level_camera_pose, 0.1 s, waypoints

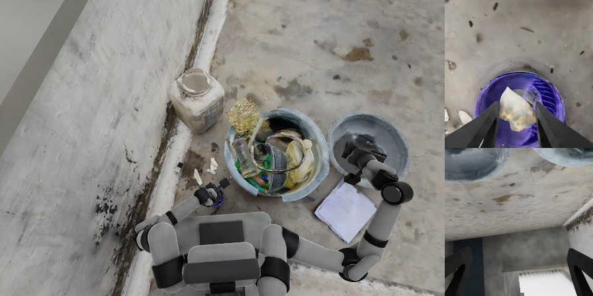R 511 881 337, 18 64 75, -93 -13 34, 89. L -40 1338 253, 24 95 20, 59 2 -81, 35. Camera 1404, -1 93 36, 100 1 0
R628720334518564575407487534089 L490835313524595520559502419035

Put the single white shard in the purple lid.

L491840313524595518559501419032
